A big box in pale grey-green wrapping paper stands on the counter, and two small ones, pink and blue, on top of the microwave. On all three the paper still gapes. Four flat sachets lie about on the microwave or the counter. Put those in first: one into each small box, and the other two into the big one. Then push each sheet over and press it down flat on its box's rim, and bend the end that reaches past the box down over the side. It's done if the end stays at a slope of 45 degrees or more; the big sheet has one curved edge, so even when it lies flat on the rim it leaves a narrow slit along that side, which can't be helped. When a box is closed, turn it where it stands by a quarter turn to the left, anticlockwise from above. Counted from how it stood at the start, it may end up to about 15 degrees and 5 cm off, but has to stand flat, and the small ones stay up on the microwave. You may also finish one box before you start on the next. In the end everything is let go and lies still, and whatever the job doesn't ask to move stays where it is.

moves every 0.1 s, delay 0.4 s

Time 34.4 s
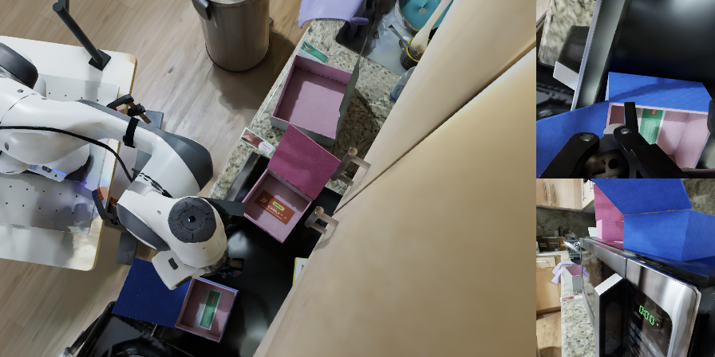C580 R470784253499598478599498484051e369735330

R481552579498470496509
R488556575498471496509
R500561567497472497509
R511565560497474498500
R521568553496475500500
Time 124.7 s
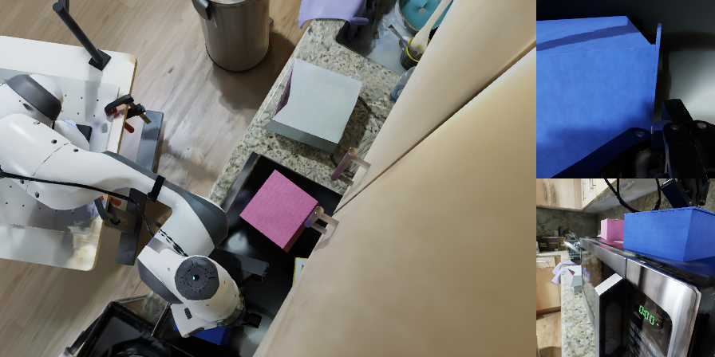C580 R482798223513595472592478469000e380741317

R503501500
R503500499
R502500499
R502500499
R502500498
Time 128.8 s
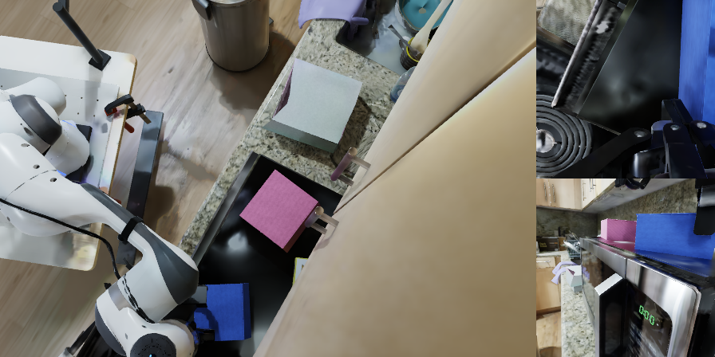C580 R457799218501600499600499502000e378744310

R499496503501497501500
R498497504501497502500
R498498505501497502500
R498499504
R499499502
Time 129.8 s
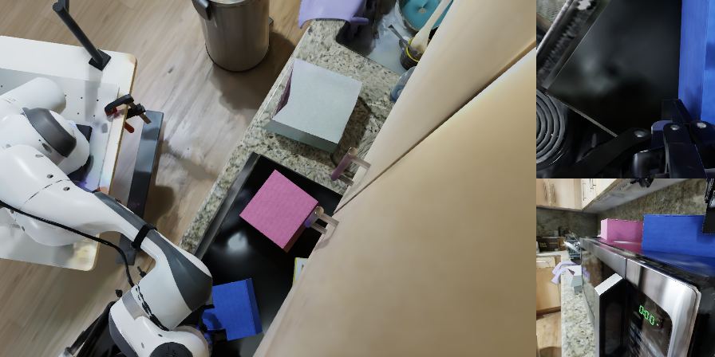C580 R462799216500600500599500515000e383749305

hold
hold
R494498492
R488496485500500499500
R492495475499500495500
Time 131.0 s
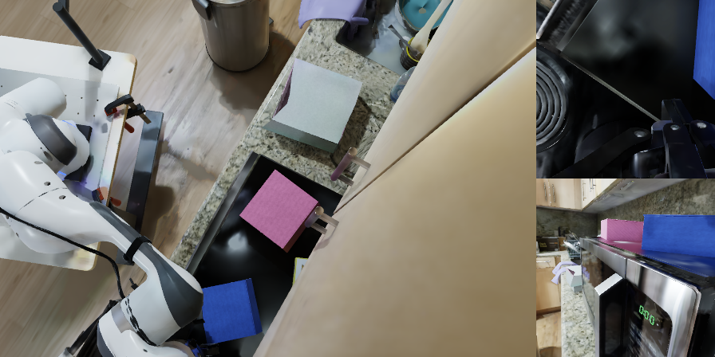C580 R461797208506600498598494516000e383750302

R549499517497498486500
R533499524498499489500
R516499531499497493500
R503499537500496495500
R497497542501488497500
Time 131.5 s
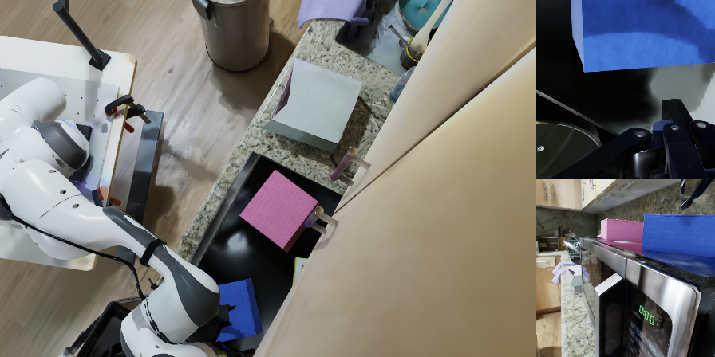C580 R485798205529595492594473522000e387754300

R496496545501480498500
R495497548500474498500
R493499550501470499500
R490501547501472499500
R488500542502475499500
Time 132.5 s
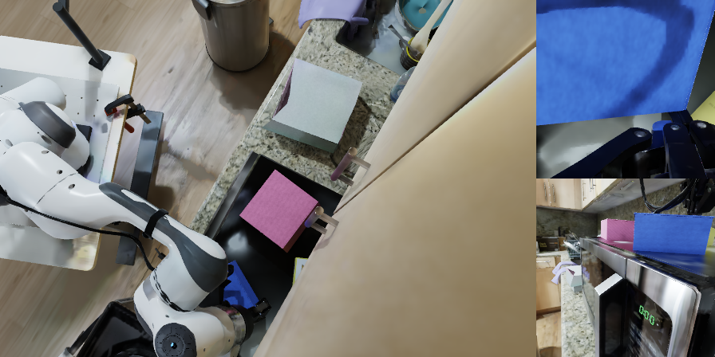C580 R494797227536593505574468559000e384748307

R491499510
R492499509
R492499509
R492499508
R494501507
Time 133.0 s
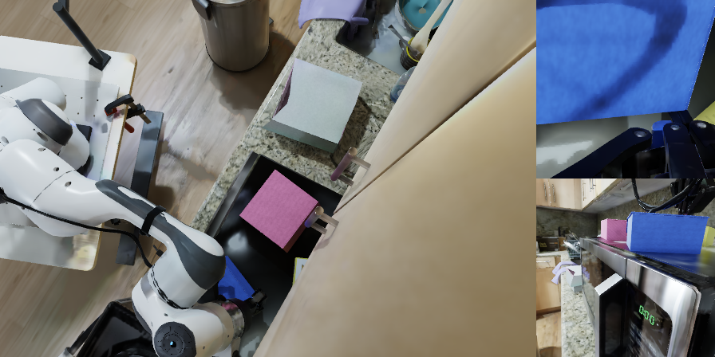C580 R493797231536593509568468566000e383747308

R496503504
R499504501
R502504499
R503502497
R504501497
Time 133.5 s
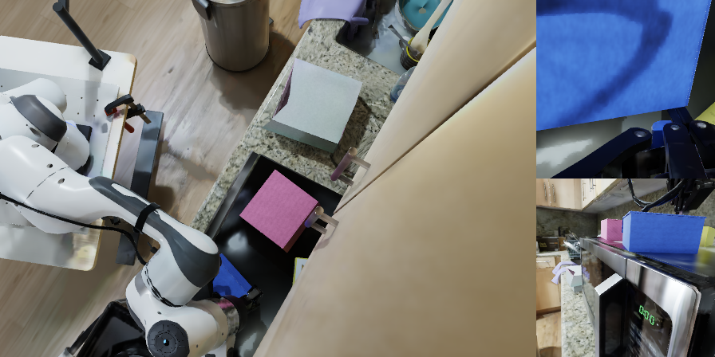C580 R491796233536593510567466566000e381745309

R503499497
R503499497
R503499498
R502499498
R502499499
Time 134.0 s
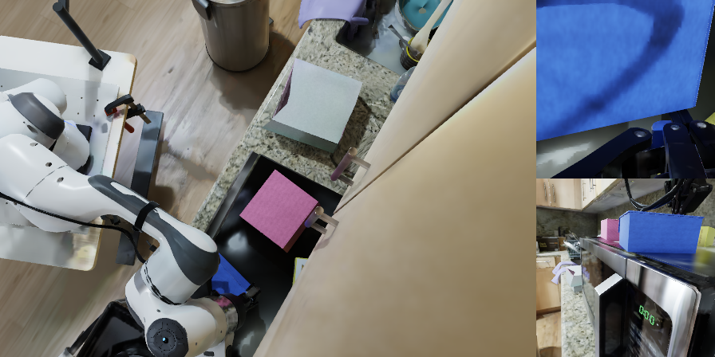C580 R491797234536593510567466566000e380744310

R502499499
R502499499
R502499499
R502500499
R502500499
R502501499
R502501499
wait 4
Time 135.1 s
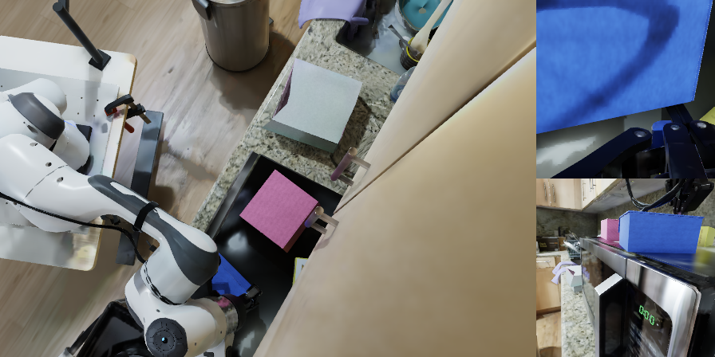C580 R491797233537592510567466566000e380744310

hold
R499500501
R498500501
R498500501
R507498500
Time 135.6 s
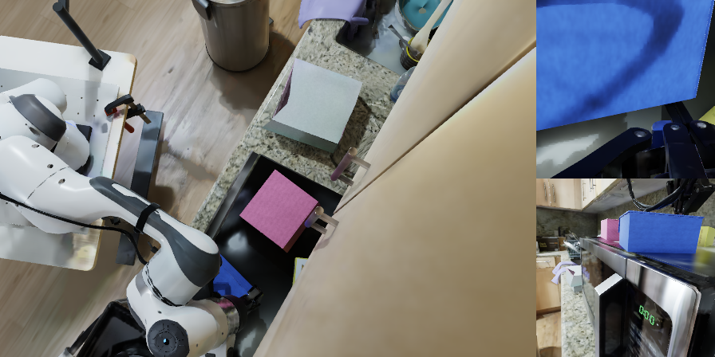C580 R492797233537592510567466566000e381745309

R517495500500500502500
R521494510499501506500
R521495520498502510500
R506500538495503515500
R491503552494504519500
R472505560493504521500
R456505563492505522500
R445505551492505520500
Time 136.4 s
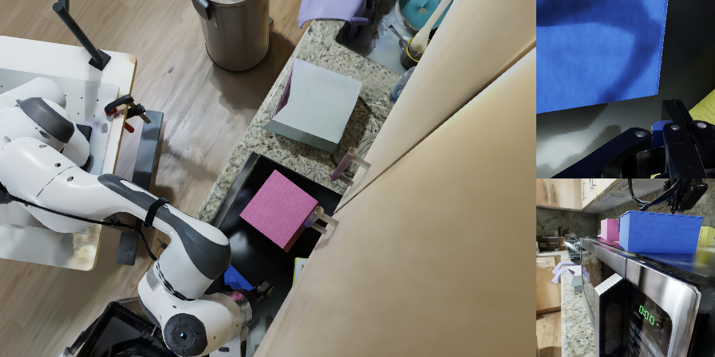C580 R497796238532594511567469567000e384747309

R439505540492505517500
R439504517494504512500
R442505499495504508500
R446504489496497505500
R448504485497489503500
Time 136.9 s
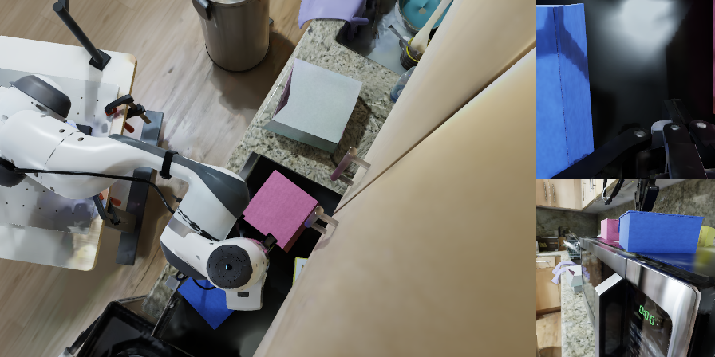C580 R492798259509599505572490568000e384743317

R448503483497478502500
R446502481497470501500
R450501481497469500500
R455501481497470499500
R465502485497477499500
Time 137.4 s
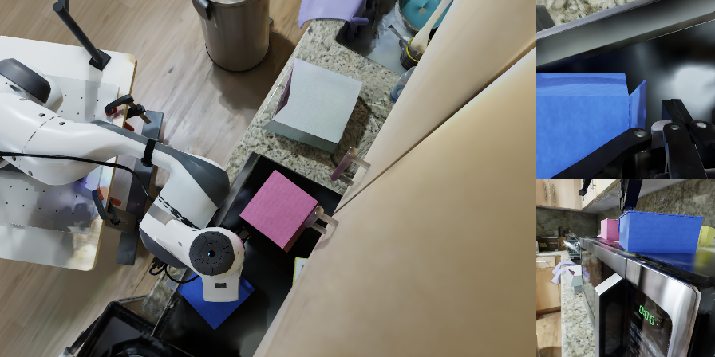C580 R476798259500600503569498572000e376738323

R473502489497482499500
R483503494497489499500
R489502497497494498500
R492502498497497498500
R492501498497499498500
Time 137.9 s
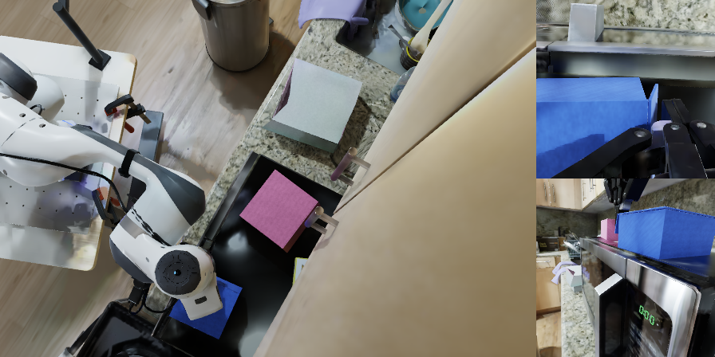C580 R462798253499600503541498591000e370736326

R492501498497499499500
R492501498497499499500
R492501499
R494501499
R496501500
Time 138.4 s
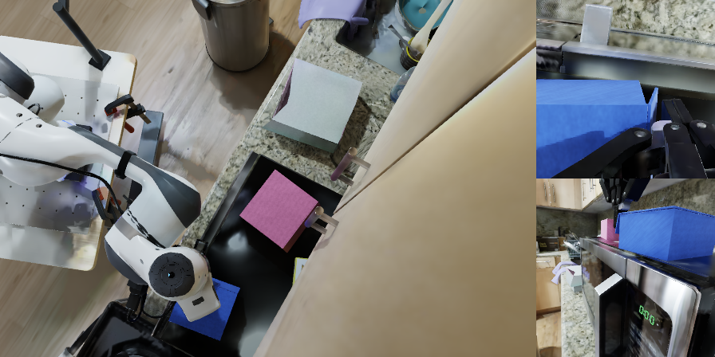C580 R460799252499600502534498594000e369735327

R498501499
hold
hold
R502500499
R502500499
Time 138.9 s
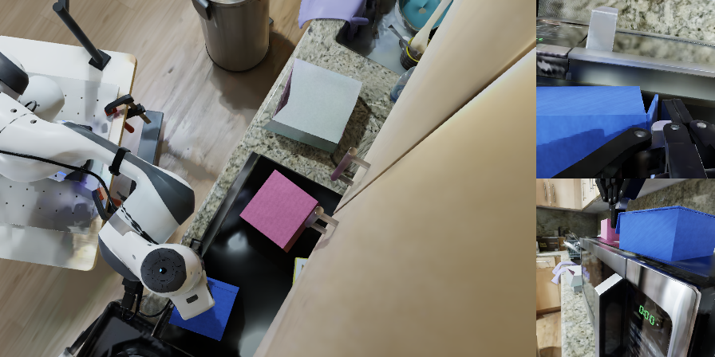C580 R458799252500600500534500594000e367735328

R503500500
R503500500
R502500500
R502500499
R502500499
R502500499
R502500499
R502500499
R502500499
R502499499
R501499499
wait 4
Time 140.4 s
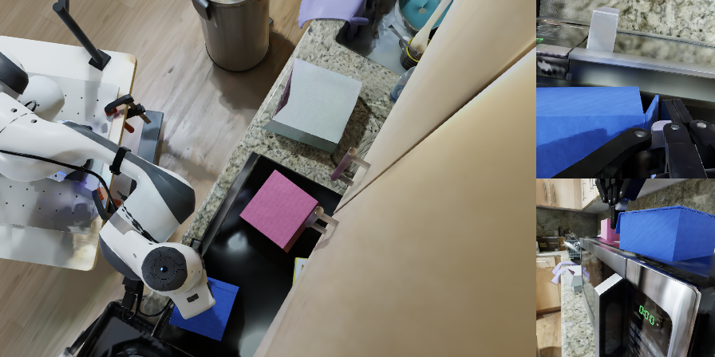C580 R458799252500600500533500594000e367735329

R496497510
R493493520
R486483531
R478474541
R467463539500502500534
R460457534500502499534
R458458525501503499540
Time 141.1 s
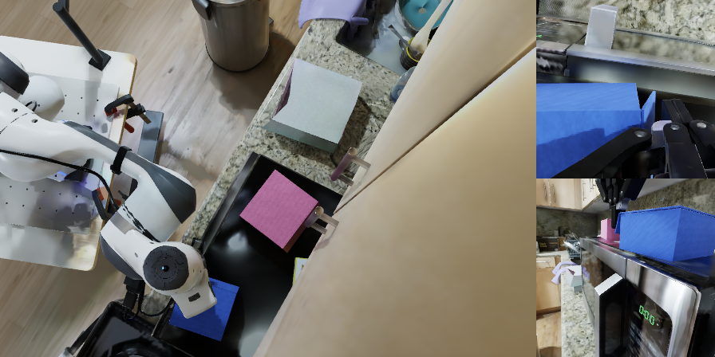C580 R459798253500600500533500595000e366734329

R460463518501502499540
R467473512501502499540
R475481508502501499540
R484491507502500499540
R490497506502499499537
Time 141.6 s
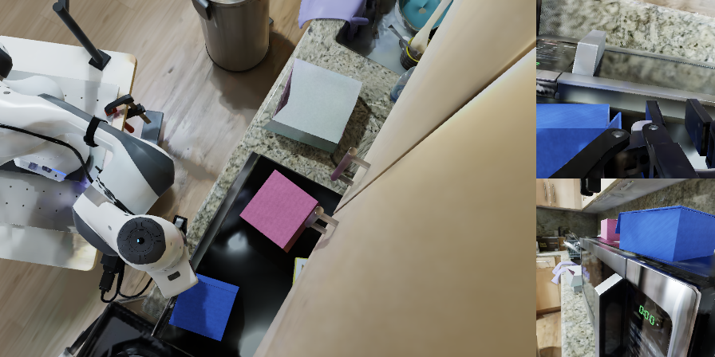C580 R450784262499600499533501594026e359733336

R493500505502499499528
R494500505502499500519
R494500505502499500509
R494500505
R495500505
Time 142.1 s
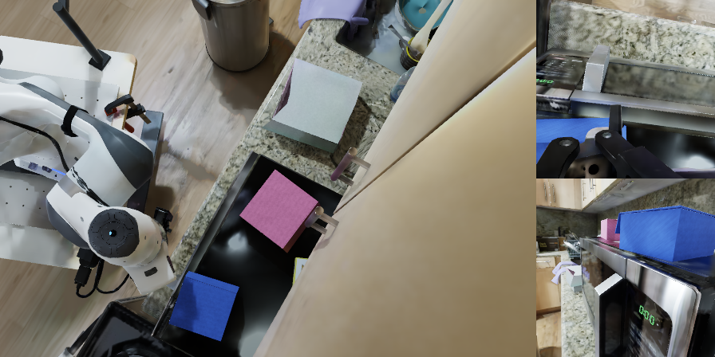C580 R444778263499600498535502594073e355732340

R496500504
R498500505
R499501504
R500501503
R500502502
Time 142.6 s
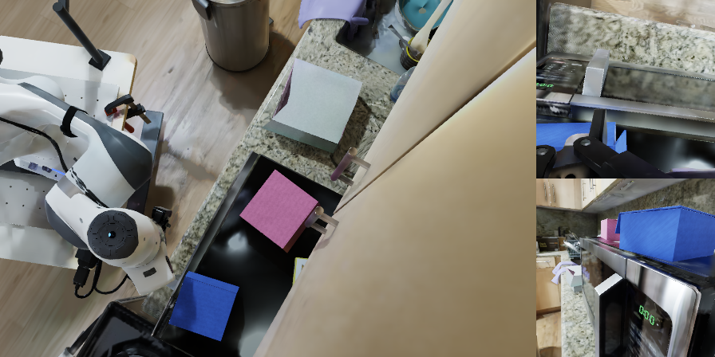C580 R443778263499600499534501594087e355732340

hold
hold
hold
R502499499
R502499499
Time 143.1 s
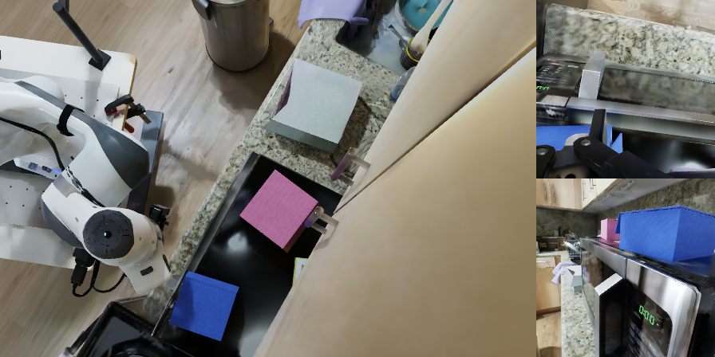C580 R442778264499600500534500594087e354732340

R502499499
R502499499
R502499498
R502499498
R501499498
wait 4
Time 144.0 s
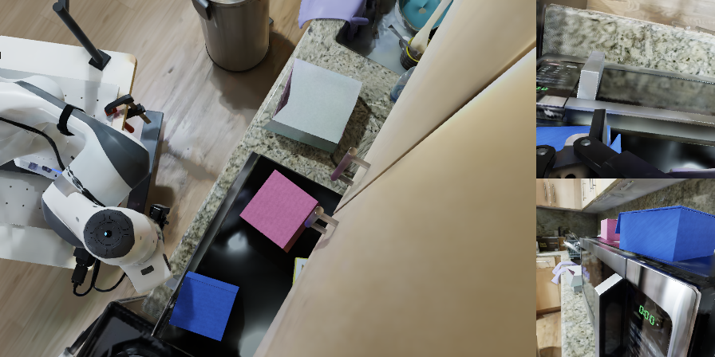C580 R442778265499600500534500594087e354732340

hold
hold
hold
hold
hold
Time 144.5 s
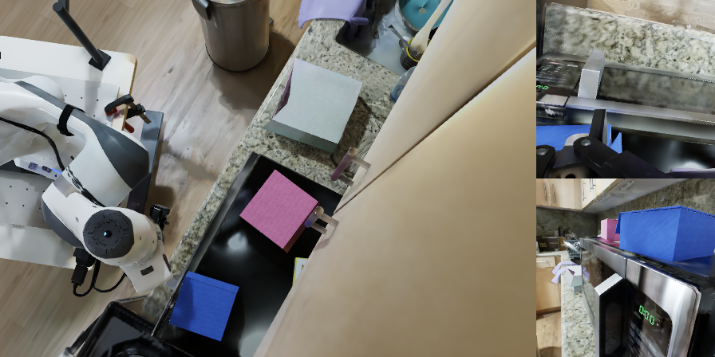C580 R443778264500600500534500594087e354732340

hold
hold
hold
hold
hold
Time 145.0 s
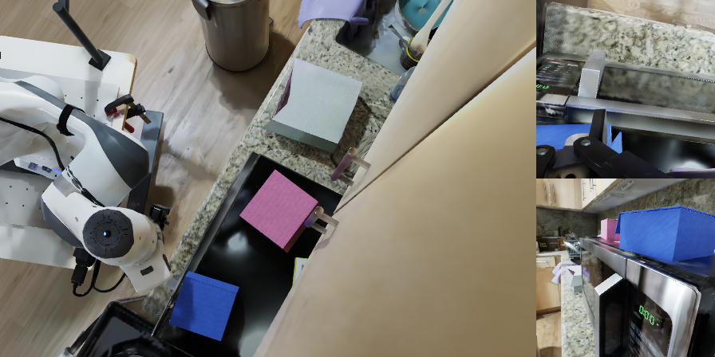C580 R443777264500600500534500594087e354732340

done
